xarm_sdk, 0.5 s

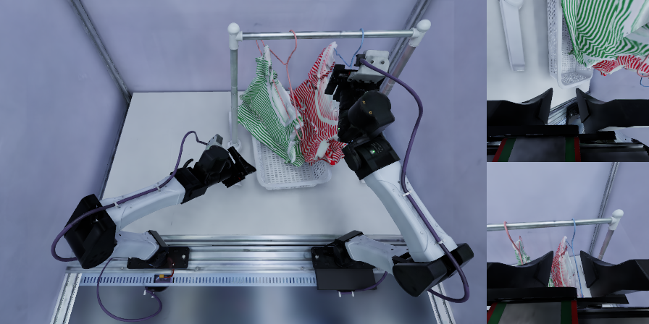R 355 -251 494, 96 -17 21, -18 -98 3, 59. L 248 11 168, 61 -55 -57, 10 -67 74, 51. Camera -175 3 951, 51 2 -86, 0 -100 -2
right.set_servo_cartesian([355.1, -250.8, 494.0, 9.1, -77.7, 160.7])
right.set_gripper_position(577)
left.set_servo_cartesian([248.3, 10.5, 167.9, 127.8, -20.8, 32.8])
left.set_gripper_position(504)

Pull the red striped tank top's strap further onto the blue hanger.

right.set_servo_cartesian([302.1, -249.3, 509.7, 16.8, -78.6, 150.4])
right.set_gripper_position(762)
left.set_servo_cartesian([248.1, 10.7, 167.7, 127.8, -20.8, 32.8])
left.set_gripper_position(510)
